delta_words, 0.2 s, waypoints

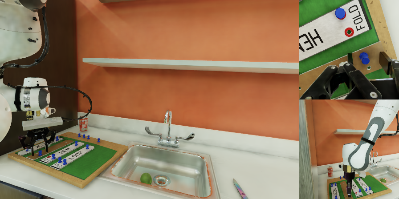R -501 378 644, 0 100 0, -69 0 -72, 45. Camera 532, 1 16 99, 100 -5 0

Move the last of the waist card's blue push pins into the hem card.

R right 1 up 2 near 2 tipaway 0 close 40
